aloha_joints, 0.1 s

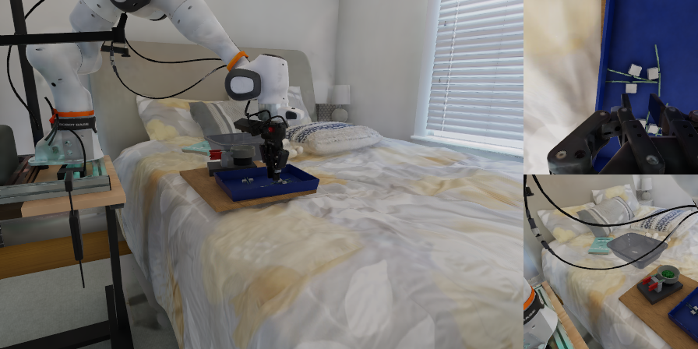R joints -34 46 -1 -95 3 141 -45, 561 -385 77, 2 2 -100, -12 99 2, 29. Camera 164 -1309 344, 35 90 -25, 93 -36 0
[-0.599, 0.800, -0.015, -1.653, 0.055, 2.467, -0.780, 0.33]

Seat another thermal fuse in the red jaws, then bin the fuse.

[-0.597, 0.833, -0.017, -1.630, 0.054, 2.477, -0.777, 0.32]
